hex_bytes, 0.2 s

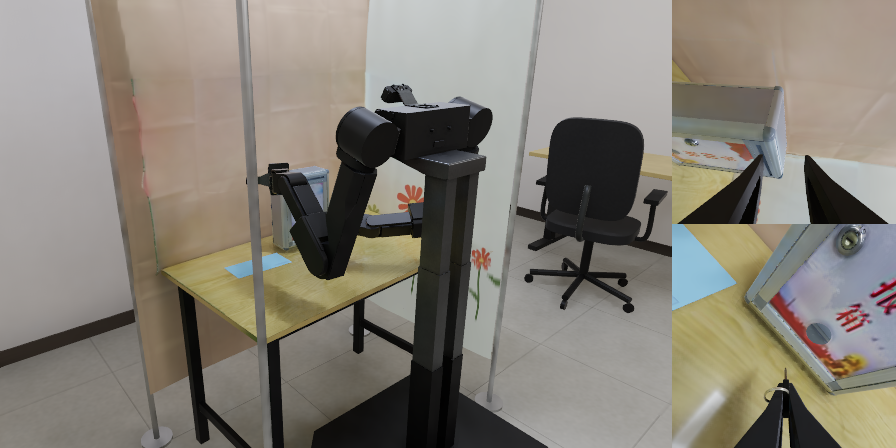R -48 659 1688, -67 47 57, 24 -59 77, 4. L -198 426 1637, -19 16 97, -4 -99 15, 31. Base. Camera 737, 0 34 94, 100 0 0

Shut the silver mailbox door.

79D7F782F89E81F982FFF7F783F7DC7D9800813AE1800800800
